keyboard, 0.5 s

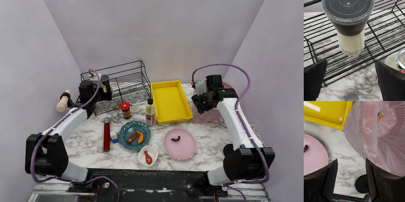R 285 622 454, -3 85 53, 89 -22 40, 52. L -300 630 582, 6 35 93, 100 0 -6, 87. Camera 846, 0 78 63, 100 0 0

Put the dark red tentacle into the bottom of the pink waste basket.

R> a37 f40 s26 k6 q18 l6 L> r1 w1
